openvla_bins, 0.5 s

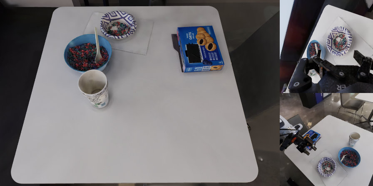R 18 -355 746, -79 35 51, 52 -8 85, 89. Camera 669, 0 -45 -89

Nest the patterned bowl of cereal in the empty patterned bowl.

127 128 129 128 129 129 254
